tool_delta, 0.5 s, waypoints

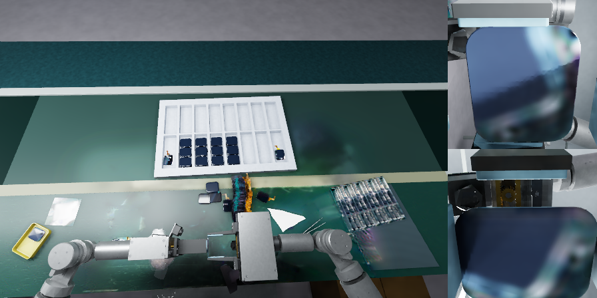R -12 580 4, -100 0 -4, 4 -1 -100, 46. L -39 575 4, 100 0 4, 0 -100 0, 50. Camera 770, 3 90 43, 100 -3 0

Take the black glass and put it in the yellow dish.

R500500500500500500497 L499500506501500499495
